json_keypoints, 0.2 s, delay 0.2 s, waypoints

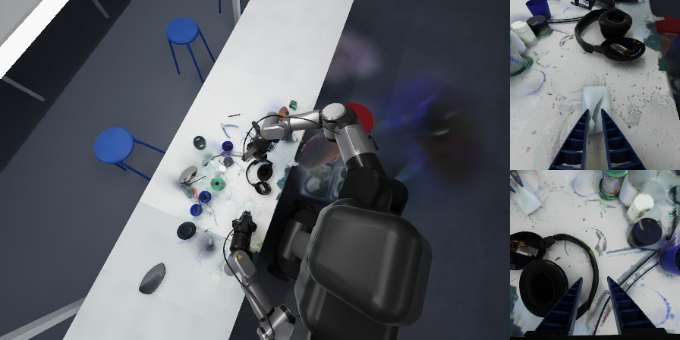R 400 -283 64, 14 40 -90, 94 -35 -1, 39. L 311 -19 24, 20 -76 -61, -97 -25 0, 18. Camera 264 -15 1053, 10 -22 -97, -91 -41 0
{"right": {"points": [383.0, -331.7, 172.6, 372.8, -273.1, 64.3, 428.0, -293.8, 64.0]}, "left": {"points": [286.6, 72.3, 97.5, 292.5, -24.1, 23.7, 329.3, -14.4, 23.8]}}

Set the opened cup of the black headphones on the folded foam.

{"right": {"points": [382.7, -331.9, 172.8, 372.8, -273.4, 64.5, 427.5, -293.8, 64.2]}, "left": {"points": [287.5, 70.0, 97.8, 296.0, -25.7, 23.9, 328.3, -17.0, 24.0]}}
